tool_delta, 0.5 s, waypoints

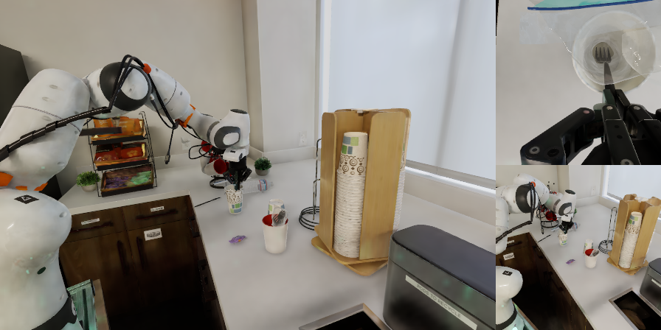R -71 381 1009, -11 97 22, 90 0 43, 8. Camera 521, -2 27 96, 100 6 0

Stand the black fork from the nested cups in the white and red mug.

R481502317500500500492
